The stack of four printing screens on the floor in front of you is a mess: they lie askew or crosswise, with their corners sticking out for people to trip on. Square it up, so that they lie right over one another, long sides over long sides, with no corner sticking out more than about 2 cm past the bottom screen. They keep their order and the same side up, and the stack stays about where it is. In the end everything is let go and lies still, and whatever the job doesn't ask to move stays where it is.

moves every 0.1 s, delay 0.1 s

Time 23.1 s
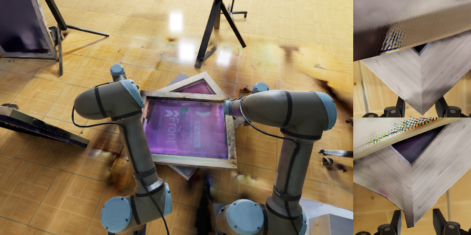C558 R602789421500600500533500595042 L414790461500600499467499406042

R502500513500495500500 L497498484500495499500
R502500513500496500500 L497498484500495499500
R501500509 L498498489500497500500
R501501509500497500500 L498498489500498500500
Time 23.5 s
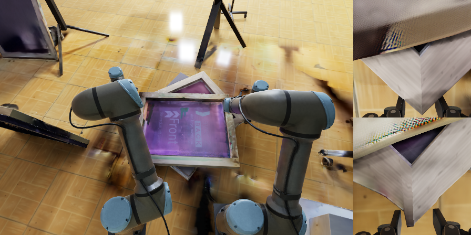C558 R603789425500600500528500596042 L413790456500600499472499404041

R501501510500496500500 L498498488500497500500
R501501514500495500500 L498498483501495500500
R501501514500496500500 L498498483501495500500
R500501509 L499498489
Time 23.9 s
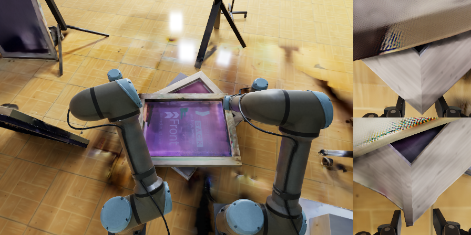C558 R603789429500600500523500597042 L412790451500600499476499403041

R500501509500497500500 L499498489500498500500
R499501510500497500500 L499498488500497500500
R500500514500495500500 L498498483500496500500
R499500513500496501500 L498498484500495500500
